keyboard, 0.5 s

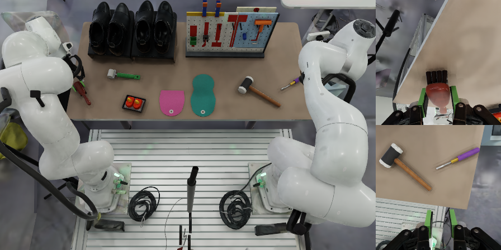R 485 922 596, -3 99 17, 98 0 17, 25. L -530 1146 682, 28 87 -41, 83 -1 56, 35. Camera 1175, 0 92 39, 100 0 0

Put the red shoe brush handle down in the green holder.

R> x1 L> d59 r81 w18 i5 e1 x35
